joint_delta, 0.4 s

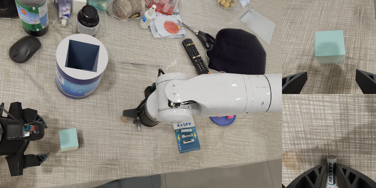R joints -22 -63 -23 -100 152 1 -64, 277 -40 13, 0 -1 -100, -10 -100 1, 9. L joints 128 -30 -103 -118 -2 11 -68, 229 241 101, 3 -53 -85, -100 -8 1, 71. Camera 148 204 704, 30 -34 -89, -10 -94 32

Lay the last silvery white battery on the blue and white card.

R525526496455491535494491 L500500500500500500500501
